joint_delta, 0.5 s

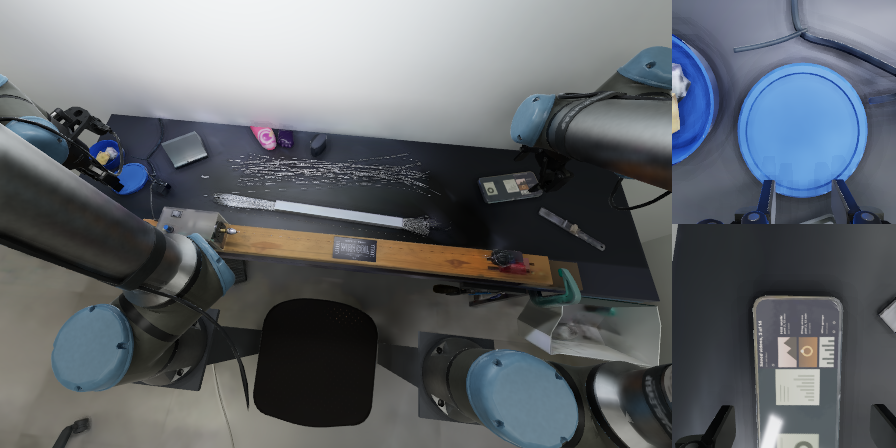R joints -95 -104 -118 -48 92 69, 479 -481 65, 0 0 -100, -97 -26 0, 87. L joints -36 -100 -129 -41 91 74, 357 575 36, 0 0 -100, -35 -94 0, 40. Camera 49 -38 671, 38 3 -93, 10 -99 1

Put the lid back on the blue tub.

R500500500500500500501 L501490494516500495536
